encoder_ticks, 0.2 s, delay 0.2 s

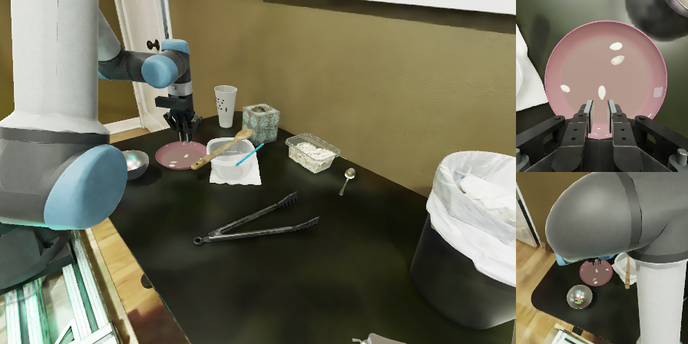R joints -314 -117 -117 -35 90 186, 459 283 83, 0 0 -100, -64 77 0, 17. Camera 117 -469 501, 56 60 -57, 76 -65 7
-1523,714,712,1647,3071,4166,17

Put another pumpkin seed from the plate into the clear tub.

-1521,694,707,1669,3072,4166,17
